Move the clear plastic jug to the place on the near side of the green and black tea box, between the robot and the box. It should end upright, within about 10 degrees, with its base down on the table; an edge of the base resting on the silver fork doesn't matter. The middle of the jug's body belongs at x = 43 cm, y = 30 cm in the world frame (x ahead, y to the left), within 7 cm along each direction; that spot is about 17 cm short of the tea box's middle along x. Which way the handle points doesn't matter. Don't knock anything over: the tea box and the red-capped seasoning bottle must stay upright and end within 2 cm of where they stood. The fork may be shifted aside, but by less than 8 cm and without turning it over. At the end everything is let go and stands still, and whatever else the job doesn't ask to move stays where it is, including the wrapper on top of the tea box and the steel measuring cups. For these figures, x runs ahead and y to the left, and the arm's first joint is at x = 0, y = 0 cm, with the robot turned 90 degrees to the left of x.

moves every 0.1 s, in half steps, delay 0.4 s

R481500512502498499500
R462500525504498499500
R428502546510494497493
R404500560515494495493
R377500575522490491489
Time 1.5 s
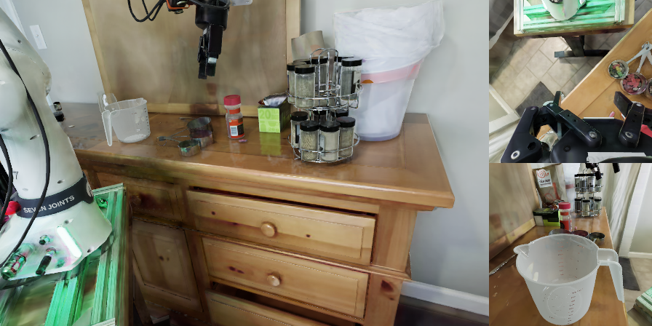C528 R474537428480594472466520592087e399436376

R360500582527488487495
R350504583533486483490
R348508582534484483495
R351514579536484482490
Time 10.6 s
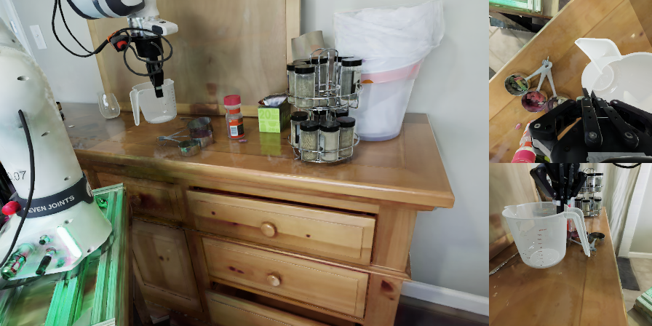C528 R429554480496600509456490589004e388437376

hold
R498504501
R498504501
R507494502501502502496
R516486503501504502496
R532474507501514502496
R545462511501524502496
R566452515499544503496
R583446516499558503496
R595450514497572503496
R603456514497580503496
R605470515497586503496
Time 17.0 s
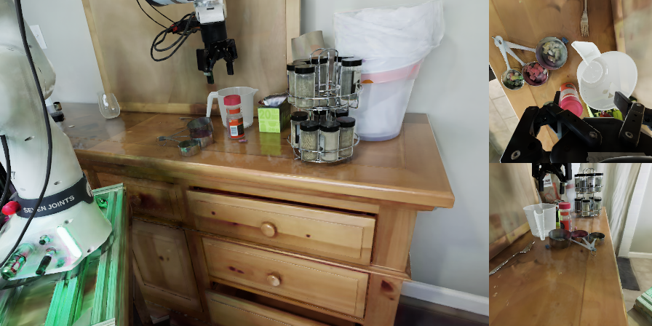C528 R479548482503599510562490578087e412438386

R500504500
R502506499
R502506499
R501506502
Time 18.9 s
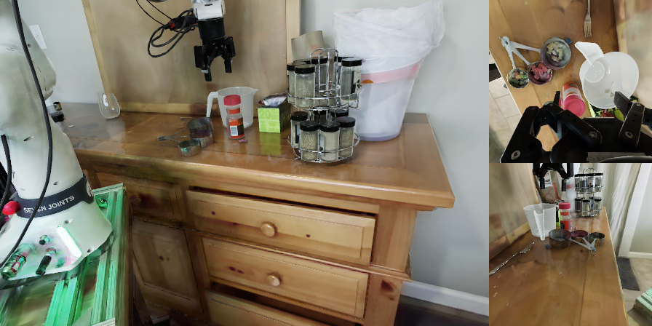C528 R478546481503600509562491578087e410438385

hold
hold
hold
hold
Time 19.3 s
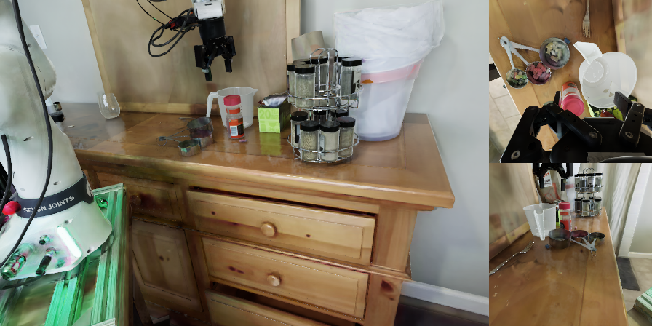C528 R478546481503599510562491578087e410438385

done
